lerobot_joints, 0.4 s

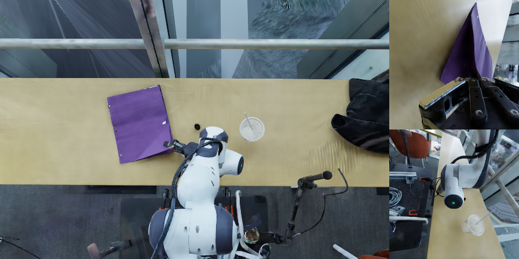R joints 10 39 -14 -124 98 116 -61, 547 139 45, 27 82 -51, 28 44 85, 2. Camera 357 23 1513, 17 0 -99, 2 -100 0
{"j1.pos": 10.4, "j2.pos": 38.8, "j3.pos": -14.5, "j4.pos": -124.0, "j5.pos": 97.9, "j6.pos": 116.4, "j7.pos": -60.6, "grip.pos": 2}

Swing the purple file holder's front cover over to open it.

{"j1.pos": 23.7, "j2.pos": 19.7, "j3.pos": -14.4, "j4.pos": -134.2, "j5.pos": 95.8, "j6.pos": 142.0, "j7.pos": -53.7, "grip.pos": 0}
